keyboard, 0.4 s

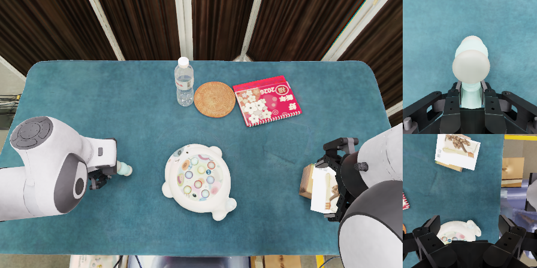R 237 420 55, 0 100 -2, -2 -2 -100, 85. L -291 681 144, 0 100 0, 13 0 -99, 24. Camera 727, 1 93 37, 100 -1 0

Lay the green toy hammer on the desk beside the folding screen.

L> f11 x24
